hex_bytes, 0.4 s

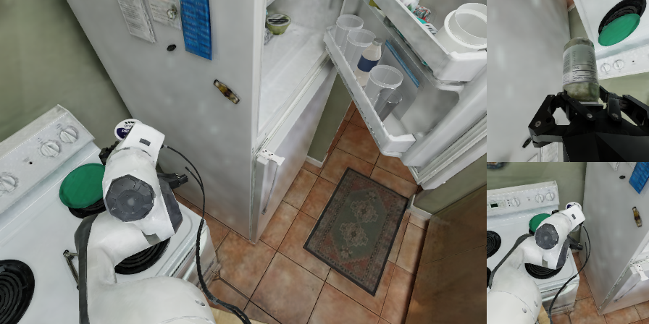R -301 529 413, -38 53 75, -91 -6 -42, 72. Camera 878, 0 84 55, 100 0 0

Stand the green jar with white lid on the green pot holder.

7E89E097574480B78FA10
